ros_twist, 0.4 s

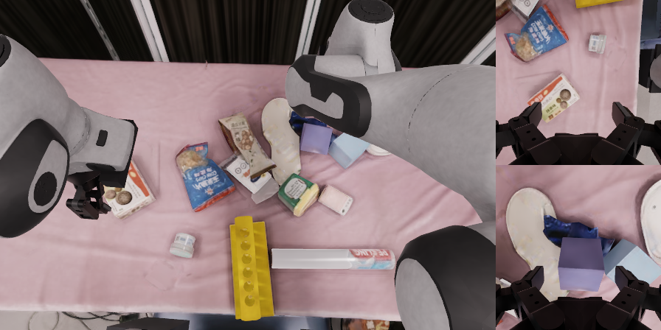R 586 -155 133, 0 1 -100, -8 -100 -1, 85. L 327 253 296, -1 1 -100, -100 1 1, 85. Camera 164 4 845, 36 2 -93, 7 -100 1

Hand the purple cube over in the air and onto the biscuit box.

right_twist: {linear: {x: -0.001, y: 0.001, z: -0.003}, angular: {x: 0.00, y: 0.00, z: -0.01}}
right_gripper: {position: 0.085}
left_twist: {linear: {x: 0.000, y: 0.000, z: 0.000}, angular: {x: 0.00, y: 0.00, z: 0.00}}
left_gripper: {position: 0.085}
